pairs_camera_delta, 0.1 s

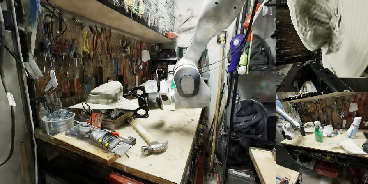R -56 51 659, -95 10 30, 12 99 7, 69. Camera 268, -1 -98 -18

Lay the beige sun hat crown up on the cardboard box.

position x=+5 y=-2 z=-9 rotation rx=-1.1 ry=-0.9 rz=-0.9 grip=+19
